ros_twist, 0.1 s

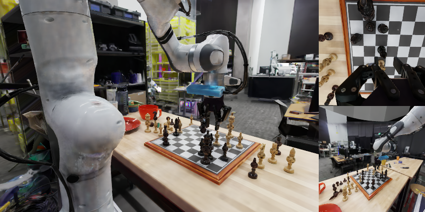R 488 -32 120, 0 -1 -100, -1 100 -1, 36. Camera -113 -379 365, 65 72 -23, 74 -67 -1

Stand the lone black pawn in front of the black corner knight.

twist: {linear: {x: 0.000, y: 0.000, z: 0.000}, angular: {x: 0.00, y: 0.00, z: 0.00}}
gripper: {position: 0.036}
